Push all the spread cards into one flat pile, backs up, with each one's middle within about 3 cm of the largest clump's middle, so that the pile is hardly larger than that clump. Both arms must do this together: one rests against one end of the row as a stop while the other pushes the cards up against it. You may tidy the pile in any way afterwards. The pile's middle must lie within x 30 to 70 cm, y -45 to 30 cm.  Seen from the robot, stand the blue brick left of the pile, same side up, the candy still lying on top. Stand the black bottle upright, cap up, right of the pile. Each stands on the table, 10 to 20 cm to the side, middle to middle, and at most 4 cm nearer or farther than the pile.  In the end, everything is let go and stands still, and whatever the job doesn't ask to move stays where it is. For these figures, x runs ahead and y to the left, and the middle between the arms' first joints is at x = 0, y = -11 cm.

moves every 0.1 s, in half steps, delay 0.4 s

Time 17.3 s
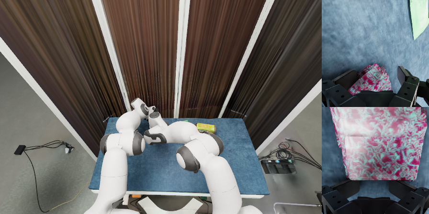C549 R486797412502600494600498496054e538670331 L495789438558577475571437470070e448683348

hold
hold
hold
hold
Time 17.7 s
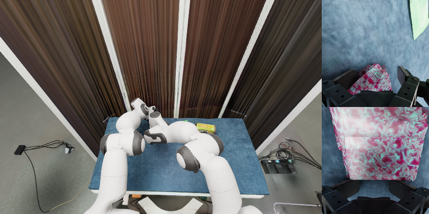C549 R486797413502600494600498496054e538670331 L495789438558577475571437470070e448683348

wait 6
R499494496 L500498508
R499488496 L501496518
R499480494 L500492531
R498472492 L501490543
R498464492 L501488553
R499458490 L500490558
R498456486 L499484552
R499456482 L497474546
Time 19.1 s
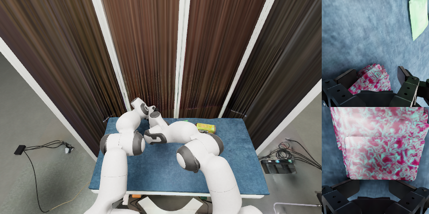C549 R486797413502600494600498496054e538670331 L495788439558577475572437470070e448684348

R501446471 L482462534504506501515
R503436462 L467450525507508502515
R519424454493498498531 L436438508513514503514
R536412445489494497531 L409424492517520504500
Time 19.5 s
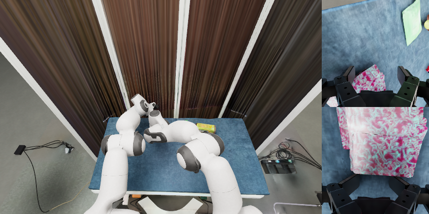C549 R486793414501600495600498496054e538668330 L495783443558577475571436471070e448687349

R574400444483486496531 L384414476522528507500
R607392443476480496518 L372410459527534508500
R637404438469472493506 L370422445531542509500
R649418431464468495500 L376438437535546509500
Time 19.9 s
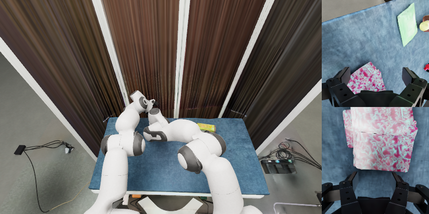C549 R486787414502600496600498497060e539664329 L492777446556579476572439467085e447685349

R651448420459464494500 L390464435540550510500
R647472413457462494500 L403484436542552512500
R644492409457460493500 L410496439543552514500
R644500411458458490500 L412500440545552513500
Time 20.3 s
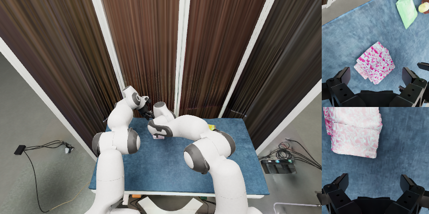C549 R502775412508599487599493508085e545656326 L475765443549584478568447449085e443671344

R650502416460456488500 L413498442543552514500
R653500419460454488500 L411494444542552512500
R646500425462456487500 L417490449540548512500
R637500430464458489500 L423490456538544511500
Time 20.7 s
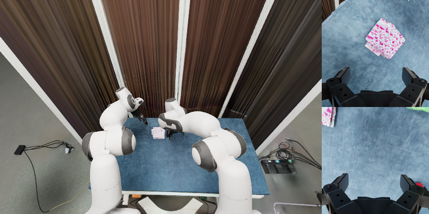C549 R526772404516594469596493528085e553653325 L461762435538591485555464425085e441656335

R615500440468464490500 L437488465532538510500
R595500445473470490500 L448490474527532508500
R567496456480478493500 L463490485520526505500
R544492464484482494500 L472490495516520504500
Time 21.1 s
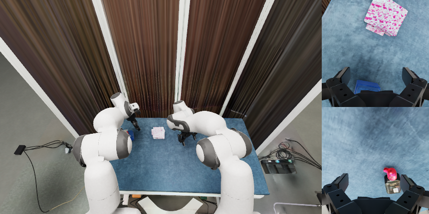C549 R549774396529585456587495549085e558653326 L449763427530595495537484409085e439646326

R526488471491488496500 L483490504511514503500
R512486474493492498500 L490490511509510502500
R506486476495494497500 L493490514508508500500
R507486478495494497500 L494492516506506500500
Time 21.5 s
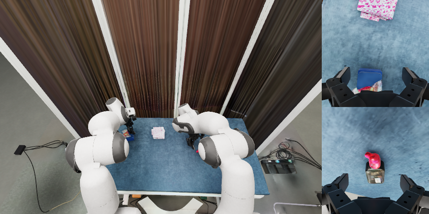C549 R563776391538579451580499560085e560654327 L442763421526596502525495403085e438640320

R507486478495494497500 L492492517506506500500
R507486478495494497500 L492492517506506500500
R503486479 L491492515506506500500
R500486484 L495494512
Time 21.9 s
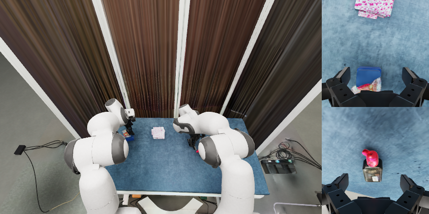C549 R565776390539578451579500562085e560654327 L441763420526597503523497403085e438639318

R497486488 L496496509
R497488495 L500498506
R498494499 L501500506
L501500504
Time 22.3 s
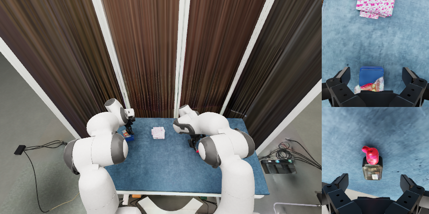C549 R566776388541576450578500563085e560654327 L440762421525597505520499402085e438639318

hold
R500506502
R500506502
R499504504
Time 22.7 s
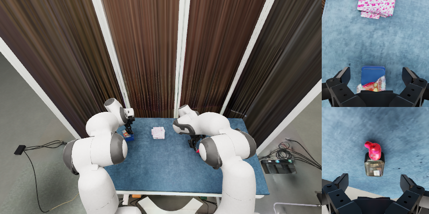C549 R566774387541576450577500564085e560652326 L440761422525597505520500402085e437639318

R499504504
R499504504
R499504504
R499504504
R499504504
R499504504
R499504504
R499504504
R499502504
R499502504
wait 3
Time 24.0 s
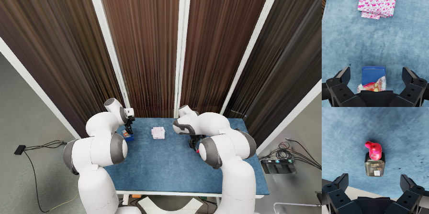C549 R566774387541576450577500564085e560652326 L440761422525597505519500402085e437639318

hold
hold
hold
hold
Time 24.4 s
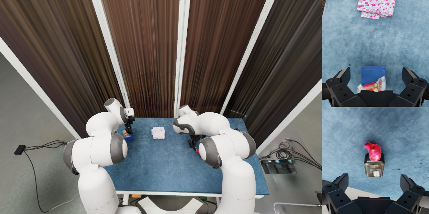C549 R566774387541576450577500564085e560652326 L440761422525597505519500402085e437639318

hold
R505508495500500500490 L494514500498500507500
R509516487502502500490 L488528501496500516500
R517532477502502500490 L478550502493500529500
R526548466 L472568505493500539500
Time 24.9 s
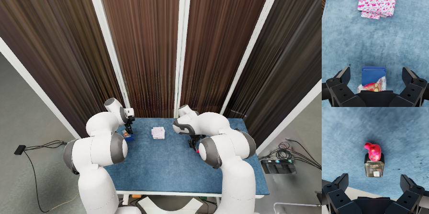C549 R566774387541576450577500564085e560652326 L440762422525597505519500402085e437640318

R531552461 L478576512495498536500
R531548461 L485578514498498532500
R528542464 L493574514501498520500
R527536468 L495568514503498512500
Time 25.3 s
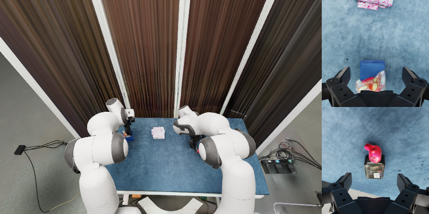C549 R566777386541576450577500564075e560653326 L437765421517599501518498402085e438641320

R525534469 L497564513505498505500
R525534469 L497560511505498503500
R522528474 L499550511505498503500
R519524477 L501540510505498503500
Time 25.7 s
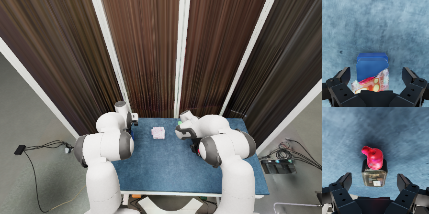C549 R570784382541576450577501564075e561654327 L434777421502600497517497402085e442646326

R513514484 L501524512506498500500
R510508489 L503510512506498500500
R506502492 L503502512506498500500
R507502494 L502496510506498500500
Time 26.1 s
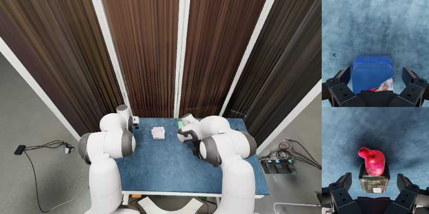C549 R572789379541576450577501564075e562654328 L434786421501600497517497402085e442650330

R506502492504502499460 L504496509506498500460
R506500492502502500460 L504498507504498501460
R504498493502502500460 L503498505504498501460
R505496495502500500460 L504500501502498500460
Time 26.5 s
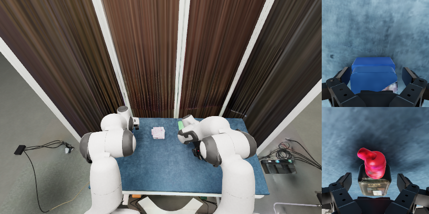C549 R573790378541576450577501564075e562654328 L433788421501600497517497402085e442652332

R504496493500500500460 L504502499502498500460
R504496491500500500460 L505502497500498500460
R504496491500500500460 L505502497500498500460
R504496491 L505500495
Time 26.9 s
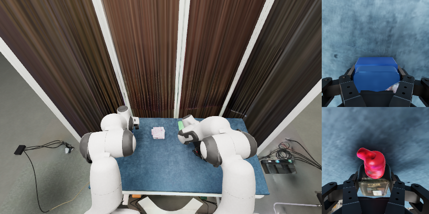C549 R573790378541576450577500564045e562654327 L433788423500600499518499402060e442652332

R504496491 L503500495
R504496491 L503500495
R504496491 L503500495
R502482493 L503494495
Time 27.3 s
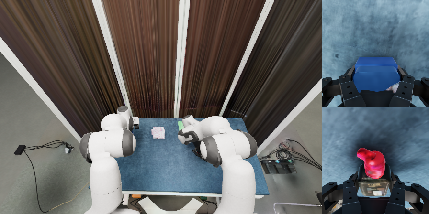C549 R573790378541576451577499564045e562654327 L433788423500600500518500402060e442652332

R501468496 L503486495
R500450502 L503476495
R497434505 L503466495
R497434505 L501462496
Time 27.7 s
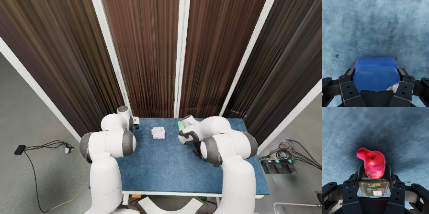C549 R573790377541576450577500564045e562653327 L433788423500600500519500402060e442652332

R496440501 L497458495
R494458500 L492462492
R493474498 L489466490
R491484498495500503490 L491472488
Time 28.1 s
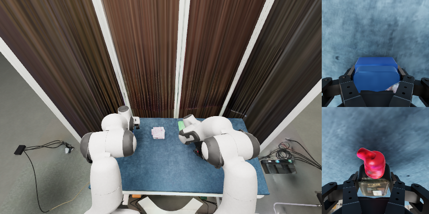C549 R574786377541577451577498563045e563651325 L435787423500600500519500402060e443652332

R491486498495500503490 L491474488
R492486500495500503490 L489476488
R492486502495500503490 L489476488
R490486502 L491476490
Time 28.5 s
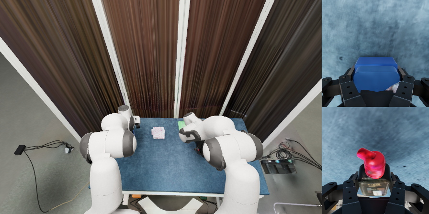C549 R575781377542577452578497563045e563648322 L435785424500600501519501402060e443651331

R491490504 L494482491
R489494505 L497490495
R488498503
R492502500 L498506500
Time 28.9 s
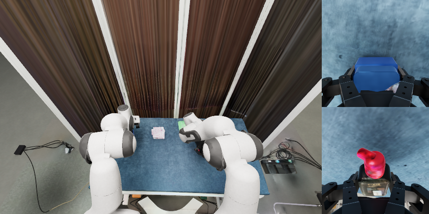C549 R575780376542577452577498563045e563647322 L434784423500600500519500402060e443650330

R496504499 L499508502
R498504500 L499506504
R500504500 L499504504
R500504500 L500504506
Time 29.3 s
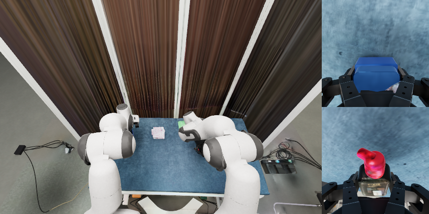C549 R574779377541577451577499564045e563647322 L434782422500600500519500402060e443648329

R502504500 L500504506
R502504501 L500504506
R500504502 L500504506
R500504500 L500504506
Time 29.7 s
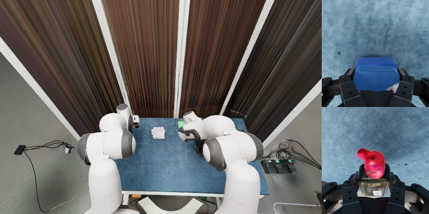C549 R573779377541577450578500563045e563647322 L434782422500600499519499402060e443648329

R500504500 L500504506
R500504502 L500504506
L500504506
L500504506
L500504506
L499504504
L499502504
L500502502
hold
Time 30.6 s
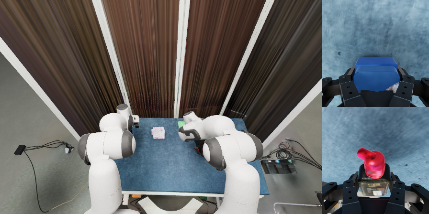C549 R573779377541577450578500563045e563648322 L434782422500600499519499402060e443648329

hold
hold
R492498508505500505490 L507498502
R485494514513500509490 L511498503
